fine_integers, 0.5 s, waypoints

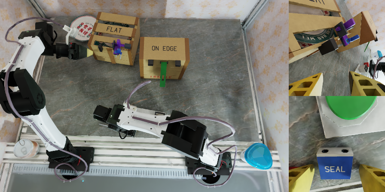R 128 73 12, 0 0 -100, -29 -96 0, 64. L 433 235 167, 20 -88 -43, -51 -47 72, 37. Camera 10 -29 844, 32 2 -95, 3 -100 -1
12784,7252,1227,-31049,4630,84,6399,43320,23508,16710,20188,-4320,5471,3667

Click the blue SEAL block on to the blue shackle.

12679,7444,1648,-31096,4679,25,4792,43318,23505,16726,20183,-4315,5448,3568
